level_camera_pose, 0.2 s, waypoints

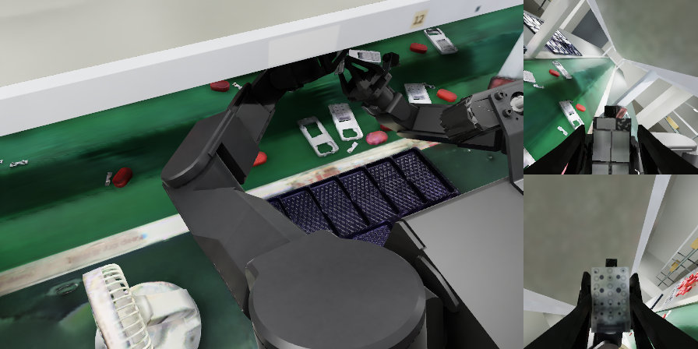R 183 500 737, -74 -63 24, -36 66 66, 37. L 165 480 748, 84 -8 54, 34 -70 -63, 50. Camera 747, 0 77 64, 100 0 0
R546625434426437524464566566037 L541620437584492554534430437050

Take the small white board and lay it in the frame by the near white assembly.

R547626434426437524465566566033 L538620435584493554534430437052
